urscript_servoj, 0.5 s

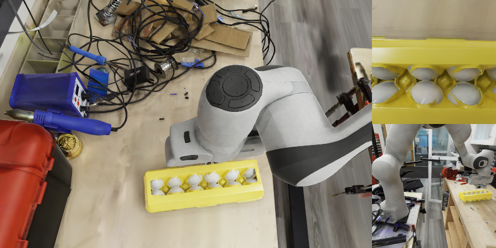R joints 9 30 7 -108 -6 138 -38, 618 162 140, 1 -1 -100, 98 20 1, 8. Camera 666 364 711, 2 -45 -89, -100 -6 1
servoj([0.1505, 0.5249, 0.1135, -1.8800, -0.0985, 2.4050, -0.6627])
rq_move(228)

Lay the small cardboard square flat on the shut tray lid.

servoj([0.0082, 0.4657, 0.0277, -1.9250, -0.2423, 2.3482, -0.9739])
rq_move(0)
